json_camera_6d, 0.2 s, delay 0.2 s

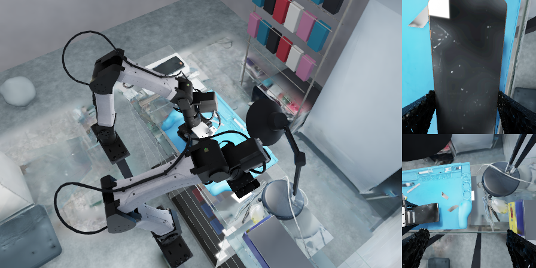R 115 104 850, 35 14 93, 50 81 -31, 94. L -11 26 1135, 18 71 68, -77 53 -36, 74. Camera 1038, 0 -53 -85
{"right": {"position": [0.115, 0.104, 0.850], "rotation": [0.794, -0.568, -0.218, 0.496, 0.811, -0.310], "gripper": 0.094}, "left": {"position": [-0.011, 0.026, 1.135], "rotation": [0.617, 0.455, -0.643, -0.766, 0.534, -0.357], "gripper": 0.074}}

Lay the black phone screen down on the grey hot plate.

{"right": {"position": [0.097, 0.102, 0.885], "rotation": [0.848, -0.386, -0.363, 0.396, 0.917, -0.050], "gripper": 0.094}, "left": {"position": [-0.020, 0.014, 1.119], "rotation": [0.811, 0.097, -0.576, -0.496, 0.636, -0.591], "gripper": 0.058}}
